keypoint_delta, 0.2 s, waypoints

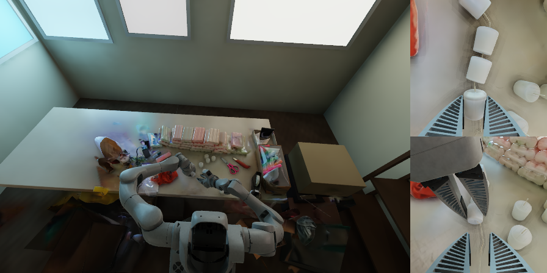R -4 1271 602, -50 71 50, 70 0 71, 32. L -66 1292 648, 19 96 19, 67 -27 69, 35. Camera 1327, 2 78 63, 100 -3 0

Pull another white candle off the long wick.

R497505505496500497503500503 L500499500496502495505498504
